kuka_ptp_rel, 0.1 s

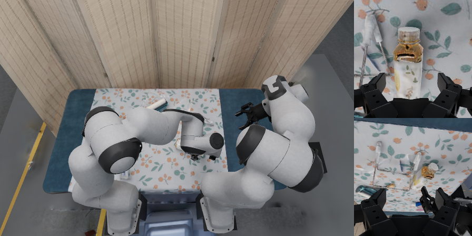R joints -14 -7 -22 -137 29 101 -6, 362 -371 236, -3 66 -75, -100 -4 1, 72. L joints -11 12 -51 -139 43 137 -28, 265 -142 101, 26 16 -95, -90 39 -18, 77. Camera -136 -12 1177, 49 -3 -87, -3 -100 1

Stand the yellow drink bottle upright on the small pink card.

R: GRIP(71.8)
L: PTP_REL {A1 -0.70, A2 1.84, A3 1.53, A4 0.33, A5 2.27, A6 0.45, A7 -1.19}
